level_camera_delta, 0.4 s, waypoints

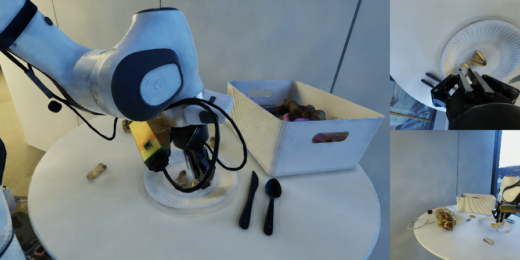R 28 318 399, 24 96 11, -41 0 91, 23. Camera 346, 2 44 90, 100 -4 0

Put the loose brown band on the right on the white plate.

R501502501501500499477
